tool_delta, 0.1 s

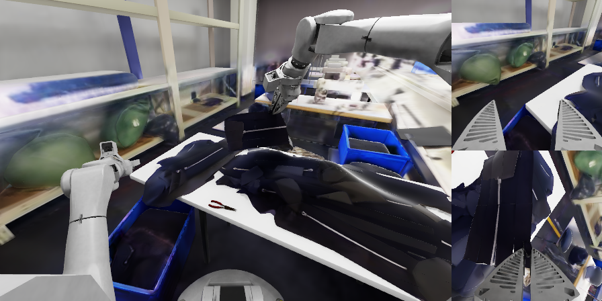R 209 242 767, -8 82 57, -25 -57 78, 11. L -449 444 653, -36 45 81, 92 2 40, 119. Base. Camera 582, 0 50 87, 100 0 0

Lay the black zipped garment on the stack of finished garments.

R500500500500500500489 L500500500500500500500 B509503512
